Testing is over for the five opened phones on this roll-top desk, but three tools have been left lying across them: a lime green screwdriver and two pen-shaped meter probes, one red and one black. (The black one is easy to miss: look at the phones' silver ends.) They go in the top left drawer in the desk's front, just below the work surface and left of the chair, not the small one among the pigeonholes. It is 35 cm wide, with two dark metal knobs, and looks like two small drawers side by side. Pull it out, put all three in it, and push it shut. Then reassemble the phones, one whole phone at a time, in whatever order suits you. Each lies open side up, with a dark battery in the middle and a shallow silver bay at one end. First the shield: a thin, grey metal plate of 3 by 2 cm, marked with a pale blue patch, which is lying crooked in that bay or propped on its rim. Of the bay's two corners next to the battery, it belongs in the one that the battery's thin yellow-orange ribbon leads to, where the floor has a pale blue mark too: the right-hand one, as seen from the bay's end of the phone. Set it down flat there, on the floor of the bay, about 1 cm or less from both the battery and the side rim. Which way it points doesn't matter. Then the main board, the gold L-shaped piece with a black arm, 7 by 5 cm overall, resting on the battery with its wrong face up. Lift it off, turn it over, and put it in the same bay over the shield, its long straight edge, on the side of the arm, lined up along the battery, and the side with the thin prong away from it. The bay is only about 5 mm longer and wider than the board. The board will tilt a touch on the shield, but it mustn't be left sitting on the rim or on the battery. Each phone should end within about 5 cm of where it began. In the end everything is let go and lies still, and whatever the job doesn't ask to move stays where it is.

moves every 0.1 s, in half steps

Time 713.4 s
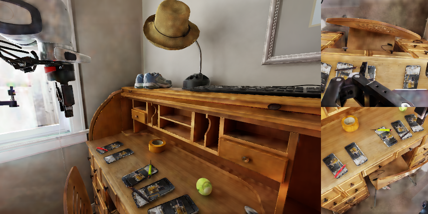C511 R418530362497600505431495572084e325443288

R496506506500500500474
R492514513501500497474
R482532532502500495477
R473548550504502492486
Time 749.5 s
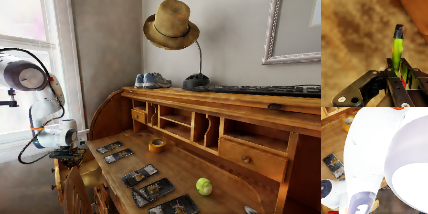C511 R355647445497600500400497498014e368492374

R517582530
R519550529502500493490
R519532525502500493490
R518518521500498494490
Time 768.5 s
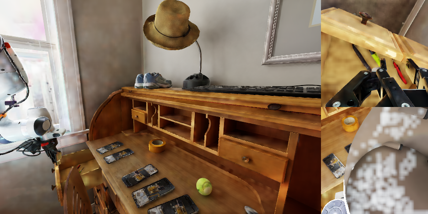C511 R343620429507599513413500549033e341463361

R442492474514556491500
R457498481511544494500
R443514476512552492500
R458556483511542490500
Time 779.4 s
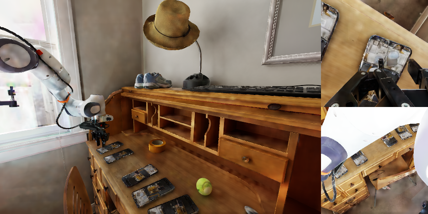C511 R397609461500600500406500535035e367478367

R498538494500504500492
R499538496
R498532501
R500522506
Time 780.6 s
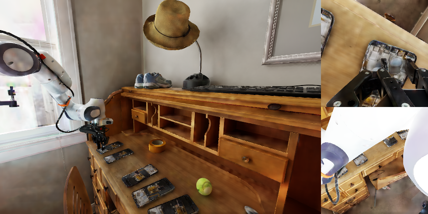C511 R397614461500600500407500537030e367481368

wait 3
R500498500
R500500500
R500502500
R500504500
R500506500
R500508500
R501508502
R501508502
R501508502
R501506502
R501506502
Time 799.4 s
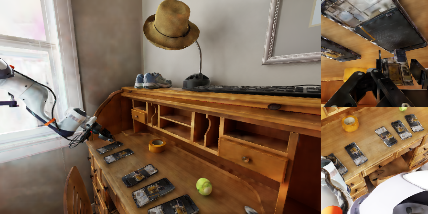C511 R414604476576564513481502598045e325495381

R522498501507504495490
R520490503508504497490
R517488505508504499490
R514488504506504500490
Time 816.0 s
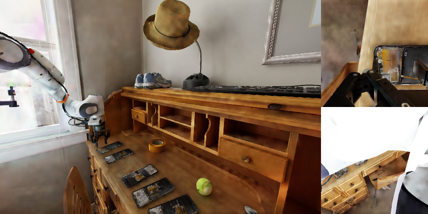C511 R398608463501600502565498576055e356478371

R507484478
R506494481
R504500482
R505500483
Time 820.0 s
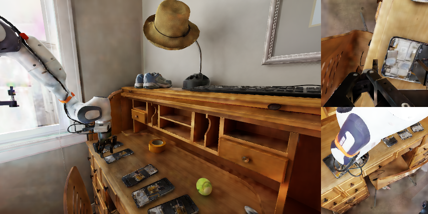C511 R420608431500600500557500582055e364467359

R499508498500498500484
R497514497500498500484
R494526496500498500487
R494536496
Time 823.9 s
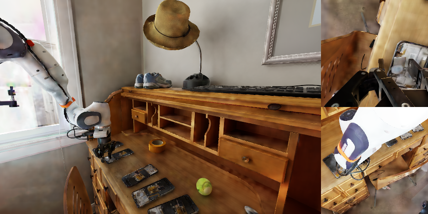C511 R419615430500600500556500583038e366471361

hold
hold
R501500502502500499462
R501500502502500499462
R501500502500500500465
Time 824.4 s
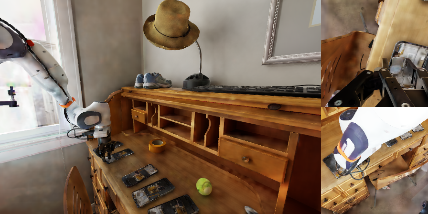C511 R419615430500600500556500583023e366471361

R499502498500500500474
R499502496500500500480
R499502496500500500480
R499498496500500500480
R499492496
R499480496
R499468496
R501456497500502500490
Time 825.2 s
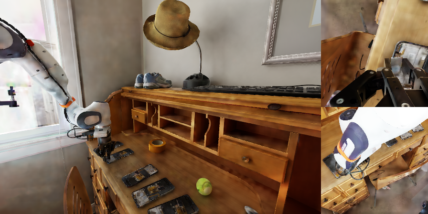C511 R419614431500600501556499583020e366470361

R504446499500504500490
R517446500498512501490
R530454502497522499490
R545466508497532499490
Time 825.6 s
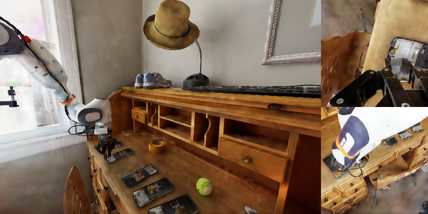C511 R421610431500600501560499580020e365469360

R556478514497538499490
R550494516497534499490
R543508519497530499490
R529520515497522499490
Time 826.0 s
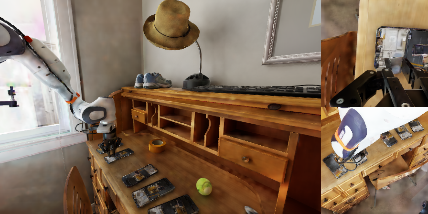C511 R426609432500600501570499571020e367470361

R519524512497514499490
R514520510497510499490
R512512511497508499490
R515504512499506498490
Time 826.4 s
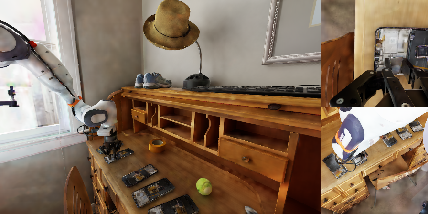C511 R427613432499600500572501569020e368473363

R513498512499506496490
R513496512499506496490
R512494511499506496490
R512494511499506496490
R512494511
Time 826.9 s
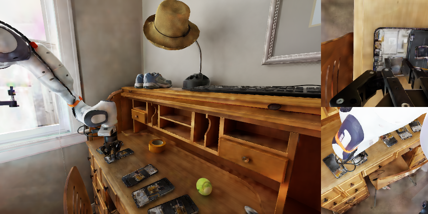C511 R427614432499600500573501569020e368474363

R512492511
R512494509
R508496504
hold
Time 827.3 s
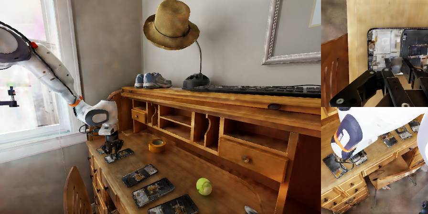C511 R428613434500600500574499567020e368474363

hold
hold
hold
hold
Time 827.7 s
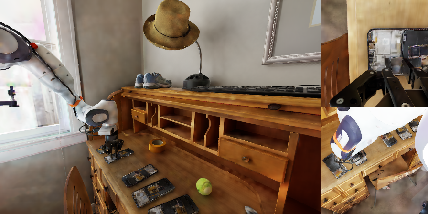C511 R428613433501600499575500567020e367474364

hold
hold
hold
hold
R499492498
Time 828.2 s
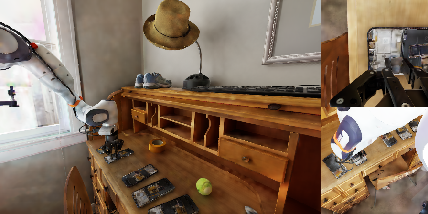C511 R429613433501600499574500567020e367474364

R499486498
R492472503503498501490
R487460505
R457458515501494502490
R428460523501492502490
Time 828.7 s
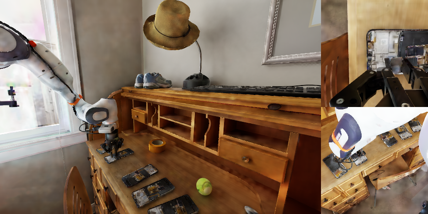C511 R428611434501600499574500568020e367473363

R396470534501488502490
R374480540501488502490
R363488539501486502490
R361490538501486502490
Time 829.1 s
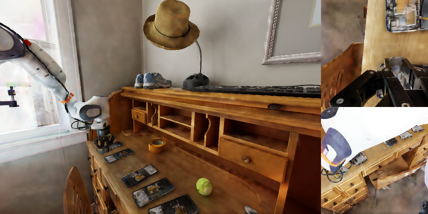C511 R411609443501600499569500573020e359471365

R378494532503488501490
R393498527503488501490
R429506514504492501490
R457514504504496499490
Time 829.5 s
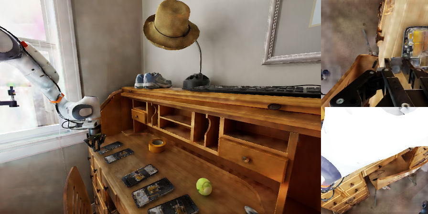C511 R395610448500600498564502577020e354471367

R482518498
R494520496
R497518497
R497516499
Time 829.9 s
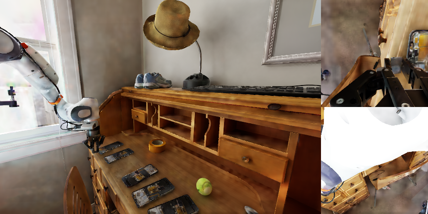C511 R394612448501600497564502577020e353472367

R496512501
R496508501
R497506503
R497504503506500500490
R497504503506500500490
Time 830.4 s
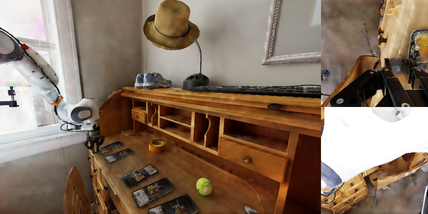C511 R394613448501600497564502577020e353472368

R497504503
R494504500
R496502499
hold
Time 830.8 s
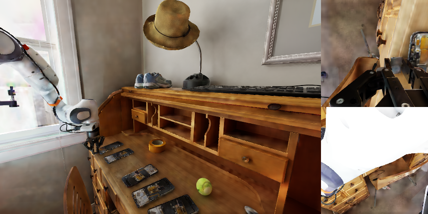C511 R394614448501600500564499577020e353472368

hold
R500496500
R497496499
R497496499
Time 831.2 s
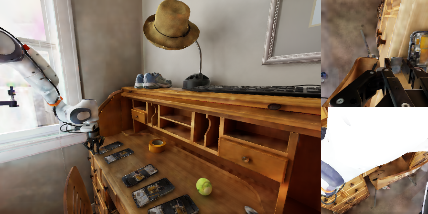C511 R394614448501600500564499577020e354472368

R497496499
R497496499
R497496499
R497496499
R500496500
R500494500
R500494500
R500496500
hold
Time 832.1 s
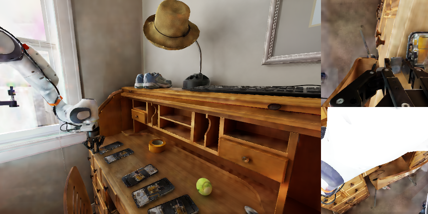C511 R394613449501600501564499577020e354472367

hold
R501500497
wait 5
R500500500
hold
R501500502
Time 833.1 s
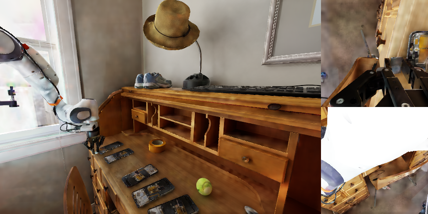C511 R394613448501600500564500577020e354472367

R501500504
R502502506
R504502505
R504502505
R504502505
R504502505
R504502505
R504502505
R503502503
R501504504
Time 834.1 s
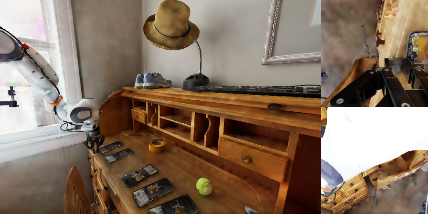C511 R394613448501600500564500577020e354472367

R501504502
R501506502
R501506502
R501506502
R501504502
R501504502
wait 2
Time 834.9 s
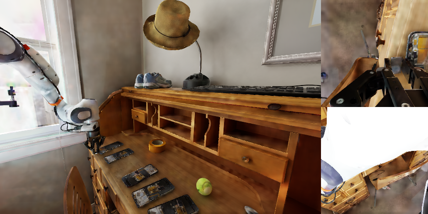C511 R394613449501600500564500577020e354472368

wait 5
R500500500
R501500502
R503500501
R503500503
R503502503
R504502505
R502502506
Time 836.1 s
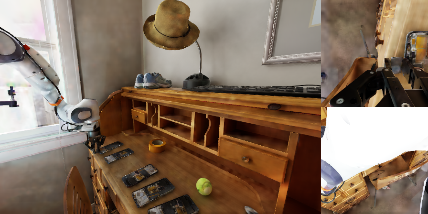C511 R395613449501600500564499577020e354473368

R504502505
R501502504
hold
hold
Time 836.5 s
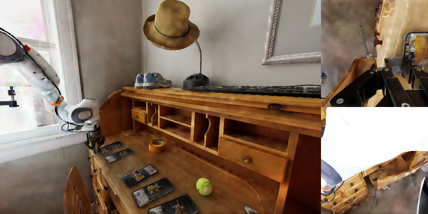C511 R395614450501600500564499577020e354473368

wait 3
R500496500
R499494498
R501482497
R501470496
